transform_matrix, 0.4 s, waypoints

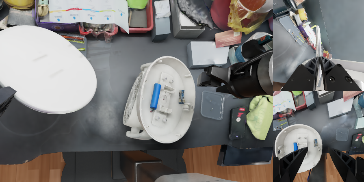R 247 -73 255, 9 18 -98, -20 -96 -20, 59. L 225 347 317, 76 -48 -44, 31 -33 89, 8. Camera 152 196 712, 19 -18 -97, -3 -98 18
right matrix: 0.975 -0.202 0.087 0.247 -0.215 -0.960 0.181 -0.073 0.047 -0.196 -0.980 0.255; gripper: 0.059
left matrix: 0.573 0.314 0.757 0.225 0.814 -0.325 -0.482 0.347 0.095 0.892 -0.442 0.317; gripper: 0.008

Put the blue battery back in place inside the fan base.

right matrix: 0.973 -0.216 0.087 0.256 -0.228 -0.957 0.180 -0.184 0.044 -0.195 -0.980 0.247; gripper: 0.060
left gripper: 0.000
